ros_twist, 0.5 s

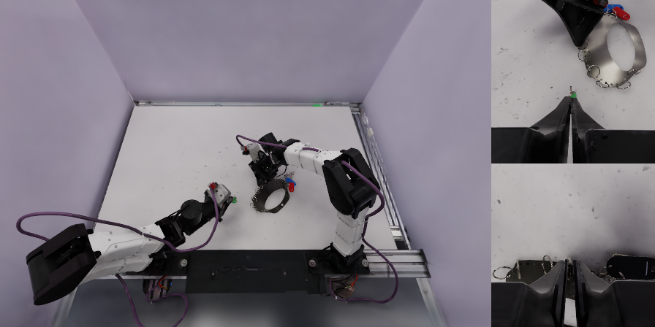R 301 -52 26, 7 45 -89, 75 -61 -25, 5. L 199 60 103, 67 -70 -25, -72 -69 -1, 4. Camera -110 11 854, 52 -1 -86, -1 -100 0

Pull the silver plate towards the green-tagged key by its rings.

right_twist: {linear: {x: -0.007, y: -0.009, z: 0.006}, angular: {x: 0.29, y: -0.25, z: -0.08}}
right_gripper: {position: 0.004}
left_twist: {linear: {x: 0.000, y: 0.000, z: 0.000}, angular: {x: 0.00, y: 0.00, z: 0.00}}
left_gripper: {position: 0.000}
